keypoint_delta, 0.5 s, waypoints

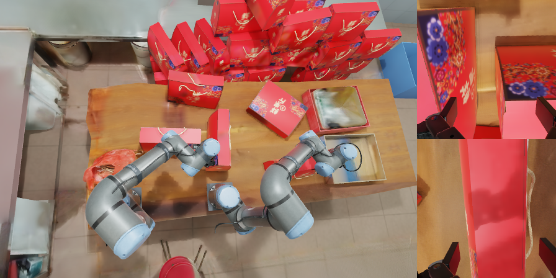R 781 1222 202, 0 100 0, 19 0 -98, 88. L 142 1223 271, 1 98 20, -100 0 2, 88. Camera 1515, 13 96 25, 99 -13 0

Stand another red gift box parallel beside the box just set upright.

R500500500 L608471597504505456495505455
